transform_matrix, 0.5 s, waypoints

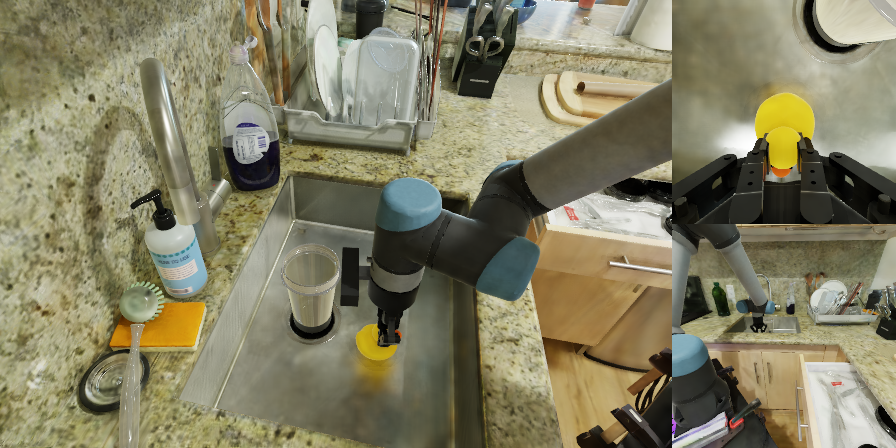R 363 416 77, 1 0 -100, 90 -44 1, 21. Camera 57 656 673, 67 -31 -68, -41 -91 2
matrix: 0.443 0.896 0.006 0.363 0.896 -0.443 -0.003 0.416 0.000 0.006 -1.000 0.077; gripper: 0.021

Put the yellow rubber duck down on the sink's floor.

matrix: 0.443 0.897 0.005 0.364 0.897 -0.443 -0.004 0.415 -0.001 0.006 -1.000 0.070; gripper: 0.000
